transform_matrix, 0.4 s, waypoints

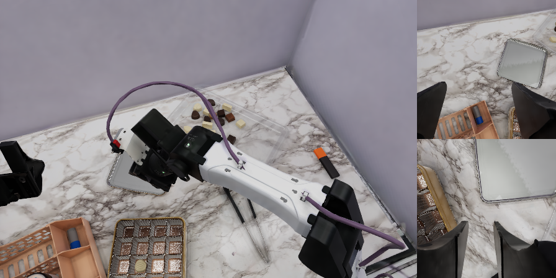R 419 20 148, 36 47 -80, 80 -60 1, 32. L 434 251 335, 89 -18 -42, -19 -98 1, 87. Camera 122 -9 765, 50 -18 -85, -33 -94 0
right matrix: 0.476 0.803 0.358 0.419 0.648 -0.596 0.475 0.020 0.594 0.006 -0.804 0.148; gripper: 0.032
left matrix: 0.415 -0.193 0.889 0.434 -0.076 -0.981 -0.177 0.251 0.907 0.006 -0.422 0.335; gripper: 0.087

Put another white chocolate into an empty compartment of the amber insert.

right matrix: 0.620 0.659 0.426 0.515 0.539 -0.752 0.380 -0.105 0.571 -0.006 -0.821 0.125
left matrix: 0.414 -0.192 0.889 0.434 -0.074 -0.981 -0.178 0.251 0.907 0.008 -0.421 0.335
